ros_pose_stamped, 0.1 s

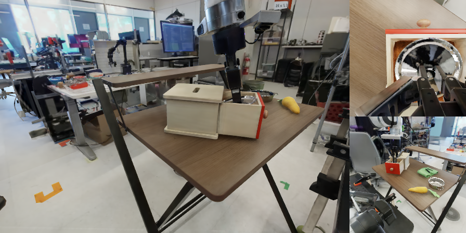R 570 142 100, -21 -11 -97, -50 87 1, 17. Camera 352 560 229, 69 -61 -38, -67 -74 -3
pose: {position: {x: 0.5701, y: 0.1417, z: 0.1003}, orientation: {x: 0.256, y: -0.959, z: 0.027, w: 0.117}}
gripper: {position: 0.0173}

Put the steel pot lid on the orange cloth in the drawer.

pose: {position: {x: 0.5789, y: 0.1427, z: 0.0875}, orientation: {x: 0.256, y: -0.960, z: 0.030, w: 0.109}}
gripper: {position: 0.0000}
